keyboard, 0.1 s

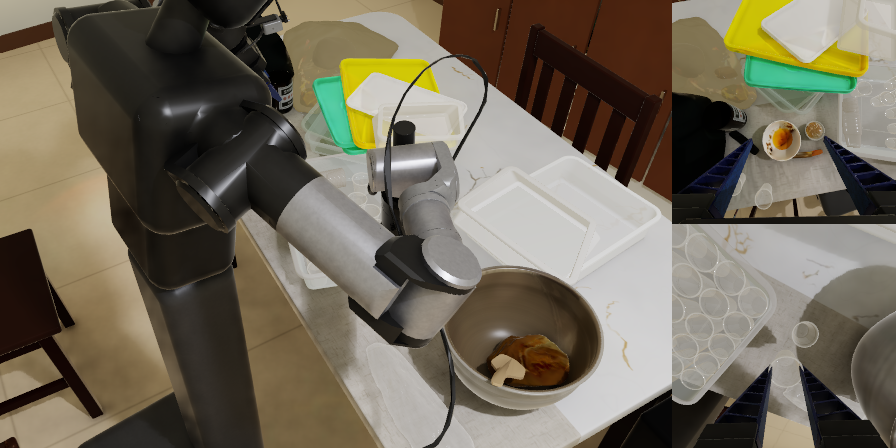R 124 897 776, 8 99 13, 83 1 -56, 40. L -150 802 1280, 54 82 19, 35 -1 -94, 103. Camera 978, 0 70 72, 100 1 0

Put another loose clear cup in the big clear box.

R> a3 r6 w12 q1 x3
